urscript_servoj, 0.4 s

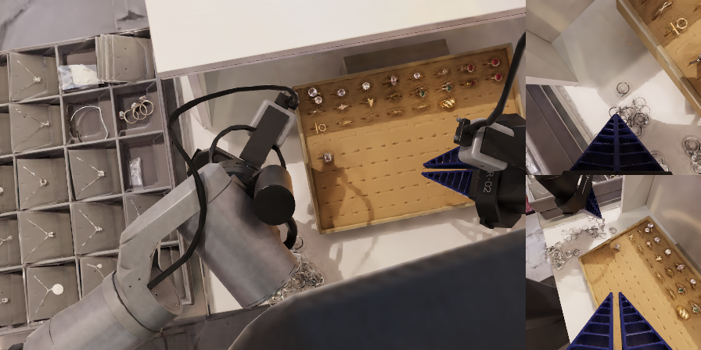R joints 10 -92 25 -129 -99 16 -140, 264 -216 131, 36 62 -70, 87 -49 1, 10. L joints -35 19 -53 -108 12 88 68, 342 -7 49, 41 -17 -89, -68 -71 -18, 2. Camera 144 24 875, 22 -7 -97, -28 -96 0
servoj([0.1767, -1.6056, 0.4395, -2.2535, -1.7330, 0.2845, -2.4520]) # right
rq_move(231) # right
servoj([-0.6049, 0.3300, -0.9275, -1.8877, 0.2085, 1.5397, 1.1788]) # left
rq_move(250) # left

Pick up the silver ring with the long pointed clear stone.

servoj([0.1774, -1.5417, 0.3835, -2.2177, -1.8364, 0.3913, -2.5056]) # right
rq_move(191) # right
servoj([-0.5129, 0.4740, -0.9862, -2.0764, 0.1519, 1.3698, 1.2272]) # left
rq_move(255) # left
